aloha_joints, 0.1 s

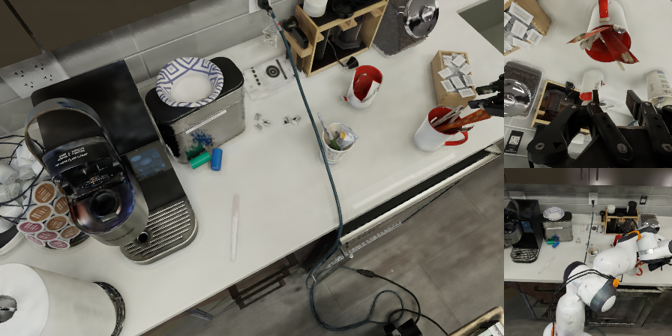R joints -15 9 -30 -108 49 122 -102, 557 -361 237, 56 24 -79, -50 86 -8, 42. Camera 334 342 902, 39 -19 -90, -43 -90 0
[-0.267, 0.152, -0.518, -1.889, 0.849, 2.135, -1.779, 0.47]

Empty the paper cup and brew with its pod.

[-0.265, 0.153, -0.518, -1.885, 0.842, 2.135, -1.772, 0.47]
